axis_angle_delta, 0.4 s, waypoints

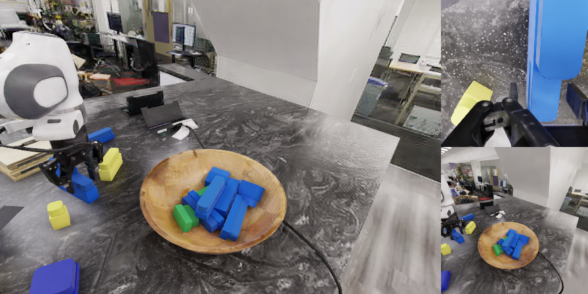R 505 225 49, -2 0 -100, 100 8 -2, 58. Camera 294 -272 460, 76 39 -52, 50 -86 10

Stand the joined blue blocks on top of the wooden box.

position: 0.1 -0.4 -1.6; rotation: 0.26 -0.95 -0.18 1.4; gripper: 5.7
